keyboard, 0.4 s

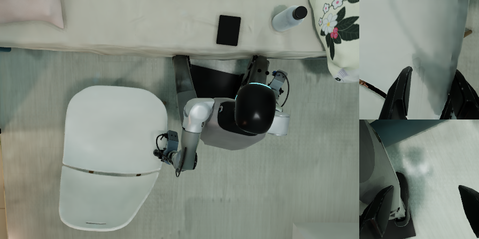R 436 1628 -49, 20 90 39, 90 -2 -43, 78. L -102 1447 -356, -51 86 -4, 84 48 -26, 39. Camera 1898, -1 99 -14, 100 1 0

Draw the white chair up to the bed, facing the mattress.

L> d2 r1 w20 x39
